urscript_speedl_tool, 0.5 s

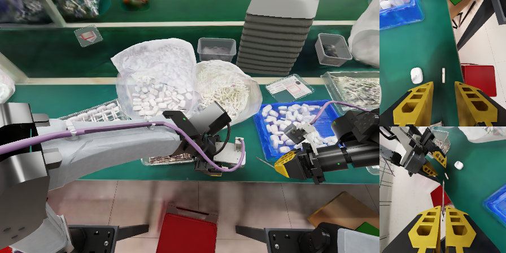R 233 444 122, -78 63 1, 48 58 66, 4. L 84 506 149, 51 85 -11, -18 -1 -98, 34. Camera 546, -1 88 48, 100 2 0

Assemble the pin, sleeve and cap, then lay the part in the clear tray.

speedl(in_tool([-0.001, -0.001, 0.001, 0.01, 0.00, 0.01]), a=5) # right
rq_move(255) # right
speedl(in_tool([0.000, -0.002, 0.001, 0.00, 0.00, 0.00]), a=5) # left
rq_move(169) # left
